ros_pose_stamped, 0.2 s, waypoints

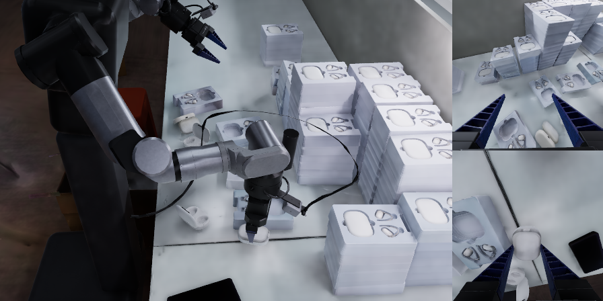R 390 -302 55, 0 0 -100, -30 -95 0, 57. L 343 312 269, 79 -23 -57, -28 -96 -1, 103. Camera 266 -1056 935, 5 78 -62, 100 -7 0
right_pose: {position: {x: 0.3901, y: -0.3017, z: 0.0548}, orientation: {x: 0.988, y: -0.152, z: 0.000, w: 0.002}}
right_gripper: {position: 0.0566}
left_pose: {position: {x: 0.3434, y: 0.3118, z: 0.2692}, orientation: {x: 0.876, y: -0.129, z: 0.462, w: 0.061}}
left_gripper: {position: 0.1034}

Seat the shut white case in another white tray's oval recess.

right_pose: {position: {x: 0.3963, y: -0.2753, z: 0.0863}, orientation: {x: 0.990, y: -0.144, z: -0.002, w: -0.006}}
right_gripper: {position: 0.0150}
